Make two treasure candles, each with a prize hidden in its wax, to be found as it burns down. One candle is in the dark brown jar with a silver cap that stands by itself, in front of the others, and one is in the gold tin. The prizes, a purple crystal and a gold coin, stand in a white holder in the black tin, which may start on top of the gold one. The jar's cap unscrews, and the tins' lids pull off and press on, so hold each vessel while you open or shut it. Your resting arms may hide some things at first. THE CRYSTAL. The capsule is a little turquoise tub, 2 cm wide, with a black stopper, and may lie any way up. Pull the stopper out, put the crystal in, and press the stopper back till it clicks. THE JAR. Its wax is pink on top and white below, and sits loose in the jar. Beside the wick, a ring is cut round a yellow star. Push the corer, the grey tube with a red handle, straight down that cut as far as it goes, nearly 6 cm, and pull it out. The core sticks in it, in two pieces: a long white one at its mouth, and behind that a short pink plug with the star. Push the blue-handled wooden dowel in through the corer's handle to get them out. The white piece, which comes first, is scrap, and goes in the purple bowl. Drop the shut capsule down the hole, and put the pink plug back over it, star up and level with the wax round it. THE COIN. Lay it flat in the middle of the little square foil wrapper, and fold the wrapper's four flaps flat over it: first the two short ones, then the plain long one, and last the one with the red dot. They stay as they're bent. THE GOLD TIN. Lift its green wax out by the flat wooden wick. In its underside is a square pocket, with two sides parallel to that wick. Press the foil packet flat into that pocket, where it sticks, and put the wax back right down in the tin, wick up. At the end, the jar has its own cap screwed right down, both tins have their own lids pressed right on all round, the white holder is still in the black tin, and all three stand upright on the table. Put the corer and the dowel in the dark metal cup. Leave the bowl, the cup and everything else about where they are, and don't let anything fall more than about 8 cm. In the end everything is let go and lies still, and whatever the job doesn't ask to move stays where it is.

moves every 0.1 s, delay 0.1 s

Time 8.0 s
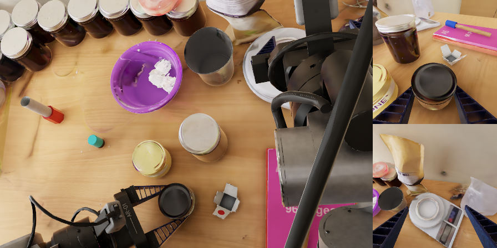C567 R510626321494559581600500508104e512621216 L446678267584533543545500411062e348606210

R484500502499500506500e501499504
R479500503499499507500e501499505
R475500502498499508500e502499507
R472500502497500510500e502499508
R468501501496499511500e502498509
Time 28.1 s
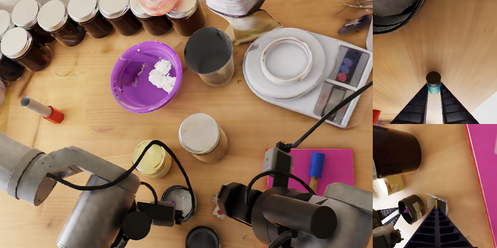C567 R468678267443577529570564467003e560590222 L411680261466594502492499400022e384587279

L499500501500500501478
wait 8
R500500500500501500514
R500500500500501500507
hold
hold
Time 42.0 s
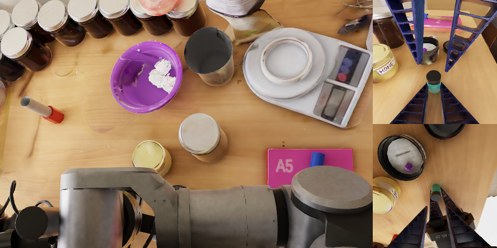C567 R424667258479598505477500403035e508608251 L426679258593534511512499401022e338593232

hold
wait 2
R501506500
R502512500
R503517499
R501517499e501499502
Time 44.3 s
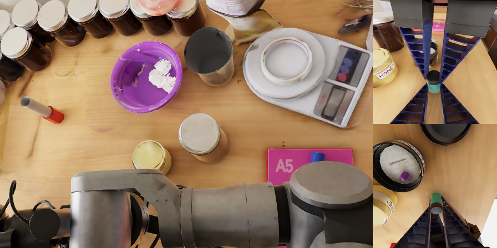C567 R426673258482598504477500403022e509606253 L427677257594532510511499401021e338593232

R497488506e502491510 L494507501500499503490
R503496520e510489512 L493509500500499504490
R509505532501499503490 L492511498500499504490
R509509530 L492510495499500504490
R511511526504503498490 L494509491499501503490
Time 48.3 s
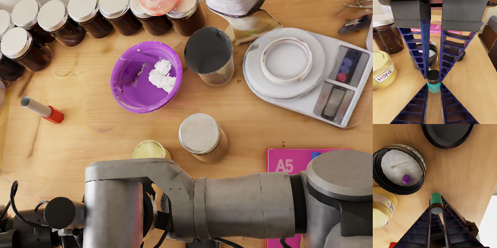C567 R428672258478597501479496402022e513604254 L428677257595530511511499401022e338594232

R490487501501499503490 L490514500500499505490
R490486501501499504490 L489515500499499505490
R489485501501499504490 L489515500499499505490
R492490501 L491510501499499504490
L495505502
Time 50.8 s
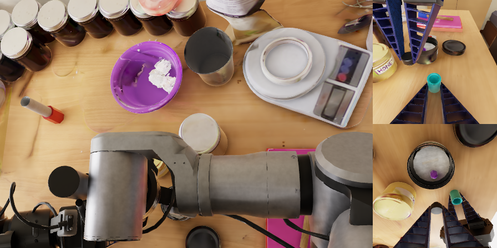C567 R430671268478597504480499402022e515601258 L426679257593535511512499401021e337593231

R502519498
R501513499
R501510499
R501506499
R501503499
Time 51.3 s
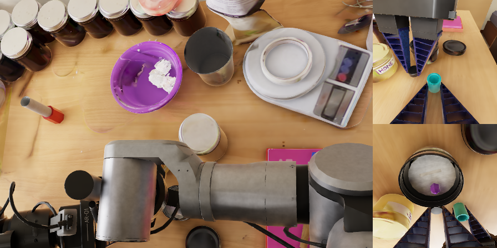C567 R430679268479598504480500402022e514603256 L426679257593535511512499401021e337593231

hold
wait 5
R500500500500500500514
R500500500500500500513
R500500500500500500510
hold
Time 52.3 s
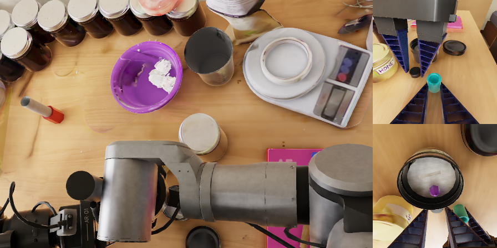C567 R430679268479598504480500402033e514603256 L426679257593535511512499401021e337593231

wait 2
R500489500
R500478500
R502466502501493499500
R506461501501486498500
R509471503501488499486
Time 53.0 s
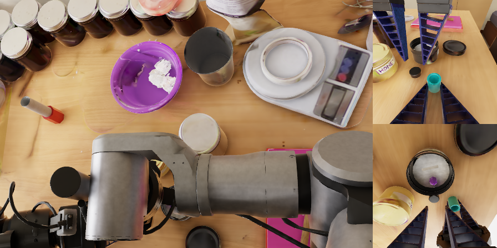C567 R431670267481598502488499401033e515600258 L426679257593535511512499401021e337593231

R512484502501492500486
R518495500500493499493
R519501499500492499500
R516505500500493499500
R514507498500494499500
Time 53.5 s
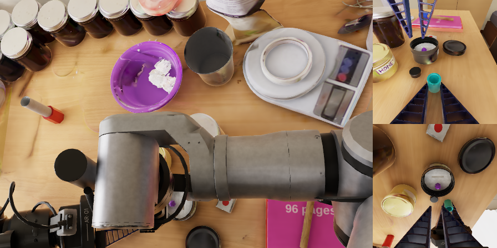C567 R440665266482598499506500400020e521594261 L426679257593535511512499401021e337593231

R508505498500497500500
R502501498
R500499499
hold
hold
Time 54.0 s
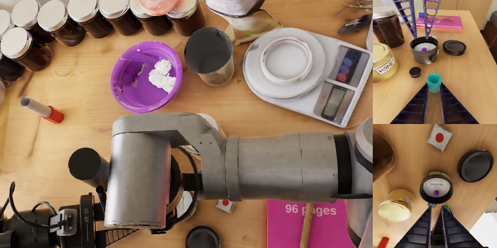C567 R442667266482598498509500400020e524595260 L426679257593535511512499401021e337593231

R502506500
R503511500
R503517499
R501519500
R501514499
R501508500
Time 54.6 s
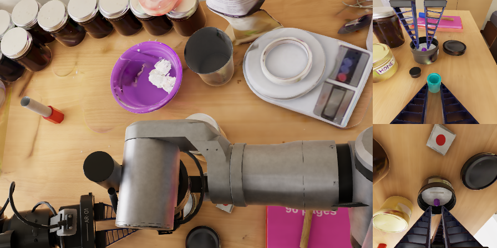C567 R443674266482598498509500400020e524596259 L426679257593535511512499401021e337593231

R500503500500500499481
R500501500500500499481
R500500500500500500491
R501500501500500500491
R501500501500500500491
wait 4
R500497501
R500493500
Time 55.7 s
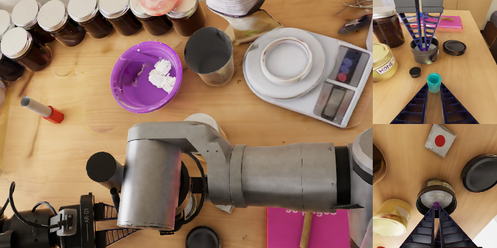C567 R443675266483598498509500400010e523596259 L426679257593535511512499401021e337593231

R499482500
R498473500
R493476500501495500491
R490483497501490500491
R476490490500480500491
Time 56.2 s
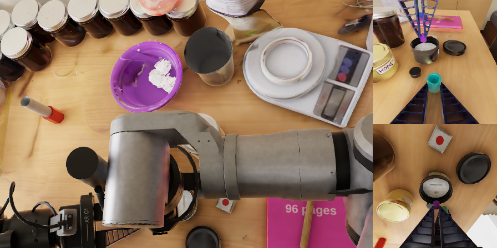C567 R441665265484599497516500401010e520593262 L426679257593535511512499401021e337593231

R464494485500473500491
R464504485500473500491
R468513486500474500491
R481514492500483500491
R493510497500492500491
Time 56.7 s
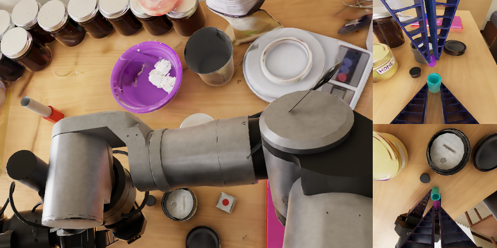C567 R425667258486599490558500419010e504592266 L426679257593535511512499401021e337593231

R499510500
R499510499
R500507499
R499502498
R498500498
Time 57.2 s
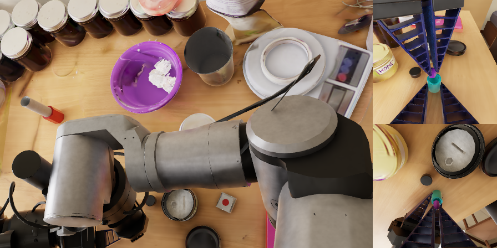C567 R425671258487599490560499420010e502592266 L426679257593535511512499401021e337593231

R499500498
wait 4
R499501499
R499503498
R500504498
R500505500
R500505501
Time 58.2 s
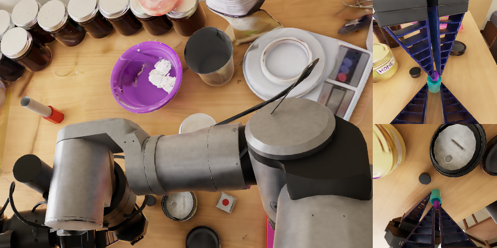C567 R425672257487599489560500420010e502593265 L426679257593535511512499401021e337593231

R500506500
R500504500
Re500496503
Re501496503
hold
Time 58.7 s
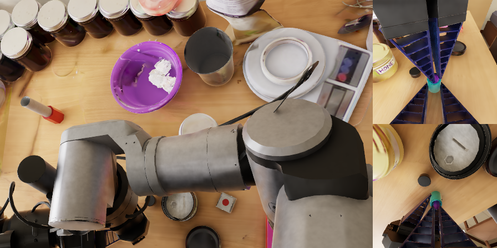C567 R425674257486598489560500420010e502593265 L426679257593535511512499401021e337593231

hold
hold
R501500501500500500514
R500500501500500500509
R500500500500500500506
hold
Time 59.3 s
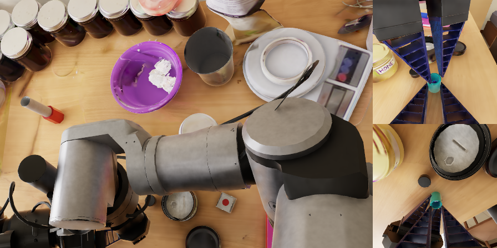C567 R425674257487599489560499420019e502593266 L426679257593535511512499401021e337593231

hold
hold
R500491500
R500483500
R501486506500513500516
R504493510501526500516
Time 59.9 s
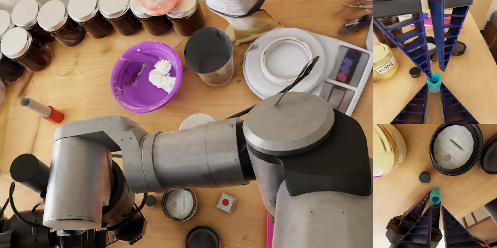C567 R425669259486599491553499415026e504592266 L426679257593535511512499401021e337593231

R507501513501534501509
R508505515500539502500
R509507513499536502500
R507507511499531503500
R505505507499522502500
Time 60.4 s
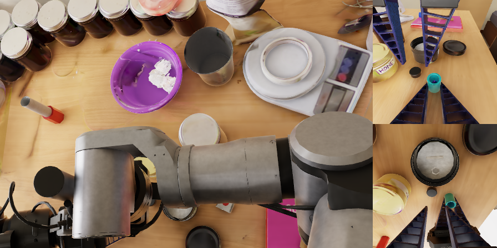C567 R429671266481598502495501400035e511597262 L426679257593535511512499401021e337593231

R504504504499514502500
R501501502499507501500
hold
hold
hold
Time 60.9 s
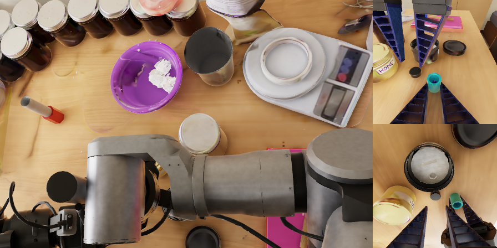C567 R430672268480598504478500403035e514600259 L426679257593535511512499401021e337593231

hold
R501508501
R501516500
R501517498
R501515498
R500511499
R501508498
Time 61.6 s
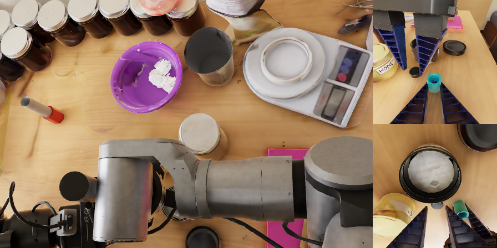C567 R430679268480598504477500403035e513602257 L426679257593535511512499401021e337593231

R500504498500500500466
R500502498500500500466
R500501499500500500480
R500501499500500500480
R500501499500500500480
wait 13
R500495499
R500489499
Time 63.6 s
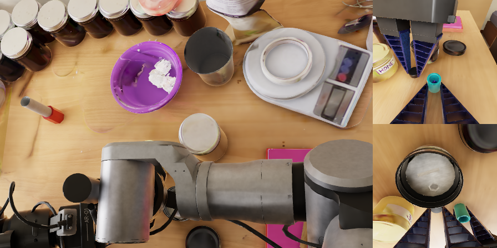C567 R430679268480598504477500403022e513602257 L426679257593535511512499401021e337593231

R497476496500497500490
R494468494501495501490
R489464487501494501490
R488465481501493501490
R488481484501494501490
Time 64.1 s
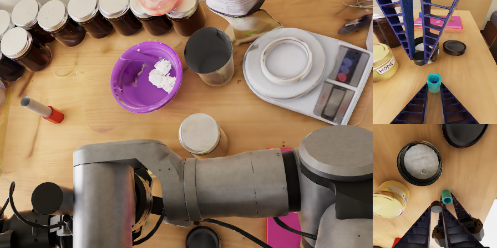C567 R427665261480598503485499401022e511600259 L426679257593535511512499401021e337593231

R492499490501497500490
R497514495500497500490
R499522497500496500490
R501518500e500500500
R500511500e499498502
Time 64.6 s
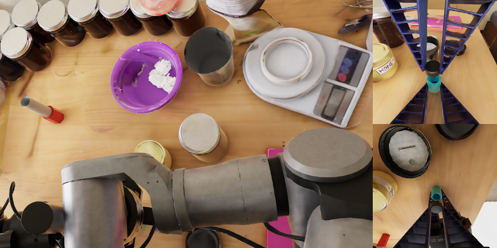C567 R424670258479598502491500400022e509600259 L426679257593535511512499401021e337593231

R500504502
R500501502
R500499502
R500499502
R500499502
R499499502
R499499501
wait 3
R501500500
R501501500
R501503500
R501504500
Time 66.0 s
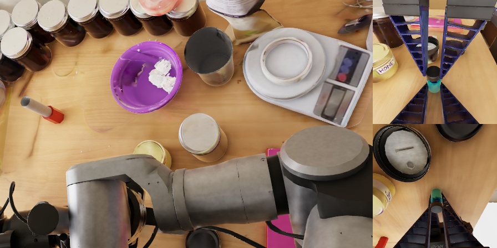C567 R424672258479598502491500400022e509600260 L426679257593535511512499401021e337593231

R503506499
R504506499
R504507499
R504507499
R504505499
